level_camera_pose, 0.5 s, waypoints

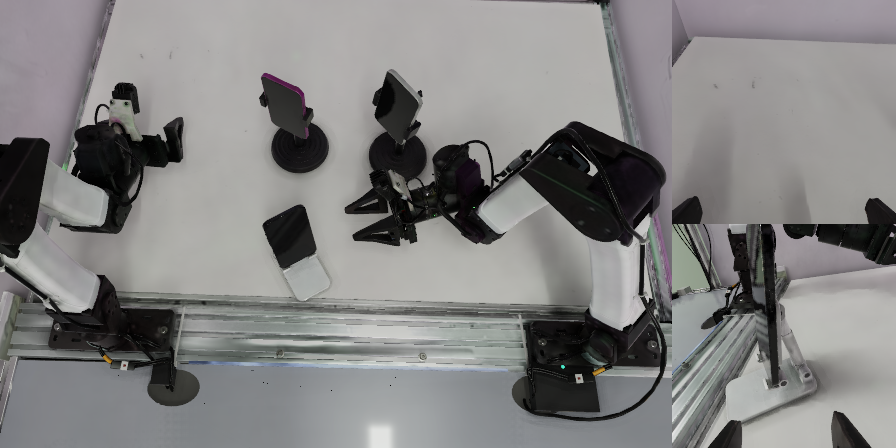R 32 803 324, -96 17 -23, -19 22 96, 51. L -343 805 529, 14 37 92, 99 -6 -13, 95. Camera 886, -1 93 37, 100 1 0
R508701331404517477481522596051 L414701382514537592599494487095

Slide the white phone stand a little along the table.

R503700329405515471475521594050
